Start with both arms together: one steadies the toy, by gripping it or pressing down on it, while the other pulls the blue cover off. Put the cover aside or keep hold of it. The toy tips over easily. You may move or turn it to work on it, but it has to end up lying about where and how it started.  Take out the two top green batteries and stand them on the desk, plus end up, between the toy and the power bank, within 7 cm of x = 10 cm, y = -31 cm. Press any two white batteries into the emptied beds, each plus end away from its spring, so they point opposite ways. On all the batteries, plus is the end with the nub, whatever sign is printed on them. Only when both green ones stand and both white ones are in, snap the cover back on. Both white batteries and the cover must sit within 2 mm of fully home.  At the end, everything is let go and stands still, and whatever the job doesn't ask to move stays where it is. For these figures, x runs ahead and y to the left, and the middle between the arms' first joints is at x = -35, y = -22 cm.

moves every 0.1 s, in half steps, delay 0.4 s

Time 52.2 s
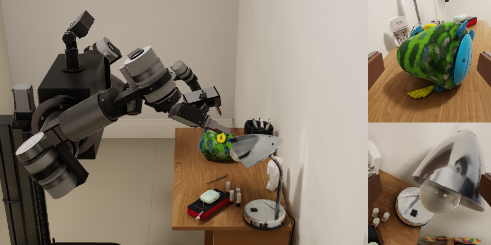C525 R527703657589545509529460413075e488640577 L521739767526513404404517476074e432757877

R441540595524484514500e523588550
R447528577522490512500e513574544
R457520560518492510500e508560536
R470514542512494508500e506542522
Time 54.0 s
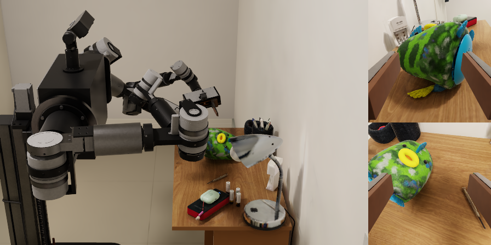C525 R514726707570559540533523408055e502688604 L521739767526513404404517476047e432757877

R548538535516520522500
R524532516502506506500
R510518508
R502504502
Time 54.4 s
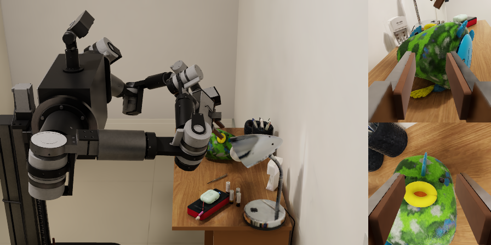C525 R533735720557575534484550415038e500700613 L521739767526513404404517476023e432757877

hold
hold
R512516508500498500490
R522532514500496500490
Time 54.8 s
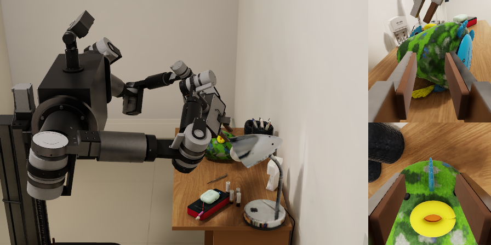C525 R538740724554577533476552418038e499704617 L521739767526514404404517476022e432757877

R522536514500496500494
R522534512
R512520506500498500473
R500506502500498500473
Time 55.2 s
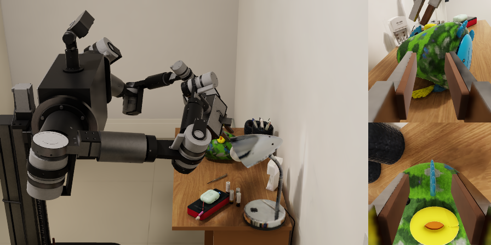C525 R540742725554577534477552418031e499705618 L521739767526514404404517476022e432757877

R500500500500500500495
hold
hold
hold
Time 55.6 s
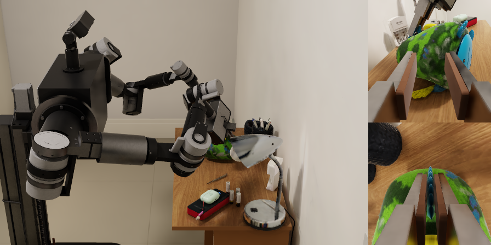C525 R543747727553577535478553418000e498708619 L521739767526514404404517476022e432757877

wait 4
R498500498500502500500 L498514494500498500500
R498500496500506500500 L498528486498494500500
R498500496500506500500 L496546478498488498500
R496500496500508500500 L494558474498486498500
R496498496500506500500 L492546478500490500500
R498498498500504500500 L494530484500494500500
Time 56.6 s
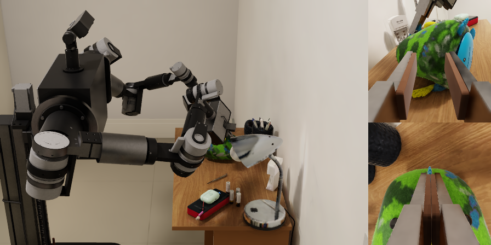C525 R543747727554577534477552418000e498708619 L522742765528513405405517474022e430759876

L496516494
L498504500
hold
hold
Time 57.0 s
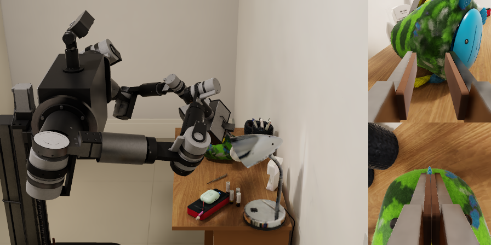C525 R543747726555577532474552419000e498707620 L521751761536512407408518466022e425762874

L494504484500494498500
L490506470498490496500
L484510466498490498500
L484510462498490498500
L488508468
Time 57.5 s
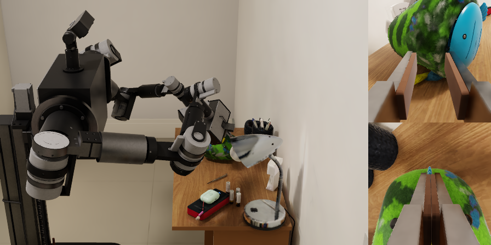C525 R543747726555577532473552419000e497707620 L520752760538511408408518464022e423763874

L490508476
L496504488
Le494510490
Le494508492
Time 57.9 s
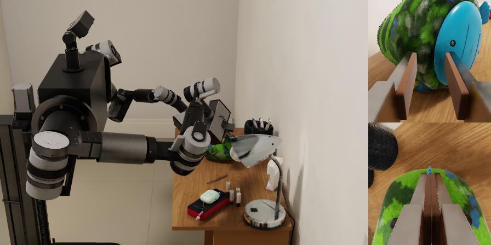C525 R543747726555577532473552419000e497707620 L518754753545509411412520457022e421765872

hold
hold
hold
L498500496500498498500
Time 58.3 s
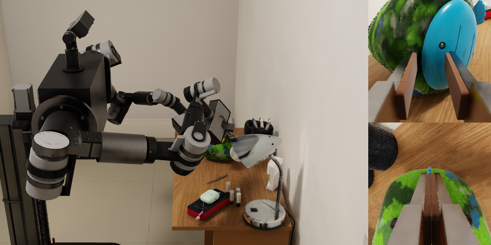C525 R543747726555577532473552419000e497707620 L517754750545509411412519458022e421767870

L498502490
L496502494502508502500
L498500500504518504500
L502498502504522504495
L502496502502526504495
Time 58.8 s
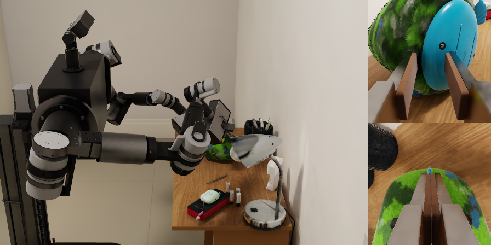C525 R543747726555577532473552419000e497707620 L517754750546509411412520457022e421767870

L502496502502528504495
L504494502504526504500
L504494502504526504500
L502494502502526504500
